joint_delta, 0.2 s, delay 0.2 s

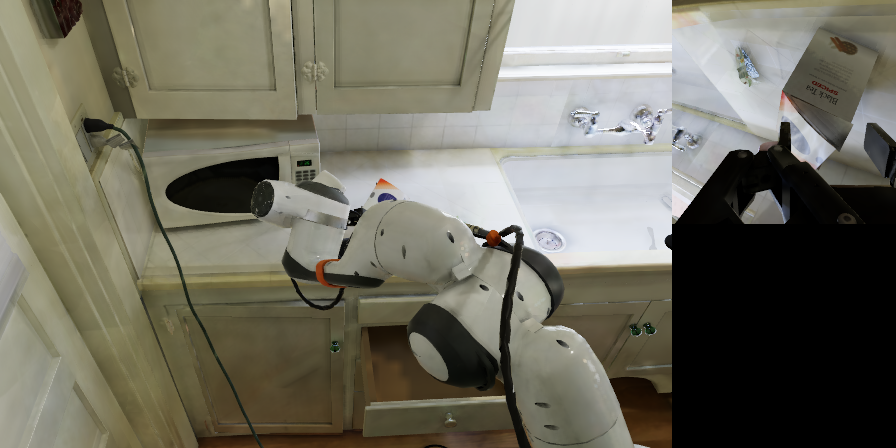R joints 8 36 -9 -83 -49 116 69, 739 -145 205, 11 -74 -67, 73 51 -45, 59. Camera 25 421 1064, 59 -42 -69, -58 -81 0

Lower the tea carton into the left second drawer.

R518591474630469441487501
